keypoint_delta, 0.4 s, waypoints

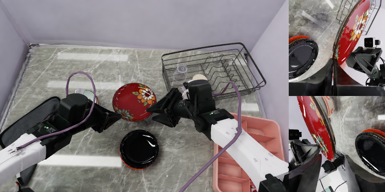R 44 657 308, -72 56 42, 47 83 -31, 44. L -84 655 294, 54 58 60, 39 -81 44, 5. Camera 827, 2 87 49, 100 -2 0

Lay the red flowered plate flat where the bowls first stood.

R497503502503502501499495505 L500500500498504498502496502
